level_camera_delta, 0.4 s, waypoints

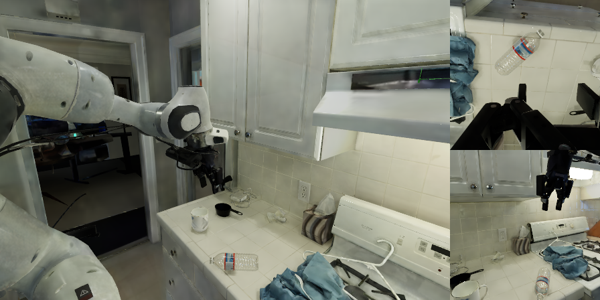R -53 324 717, 13 98 16, -70 -3 72, 55. Camera 698, 0 26 97, 100 0 0

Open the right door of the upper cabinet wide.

R565411642519508473499
